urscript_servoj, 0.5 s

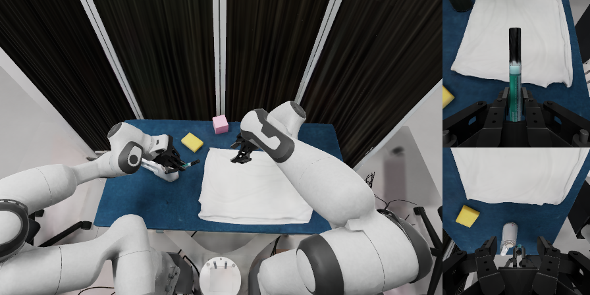R joints 17 -18 -3 -145 42 127 31, 409 -41 283, -2 56 -83, -100 -3 0, 55. L joints -69 -49 83 -156 19 141 34, 393 182 178, 2 -59 -80, -100 -7 3, 15. Camera -94 -24 1147, 52 4 -85, 6 -100 -1
servoj([0.3045, -0.3069, -0.0578, -2.5307, 0.7347, 2.2178, 0.5470]) # right
rq_move(89) # right
servoj([-1.2033, -0.8485, 1.4562, -2.7160, 0.3330, 2.4588, 0.5853]) # left
rq_move(209) # left

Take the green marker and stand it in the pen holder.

servoj([0.3992, -0.1002, -0.0589, -2.4300, 1.0433, 2.2716, 0.3454]) # right
rq_move(90) # right
servoj([-1.4407, -0.9401, 1.6314, -2.6166, 0.2928, 2.5460, 0.6503]) # left
rq_move(255) # left
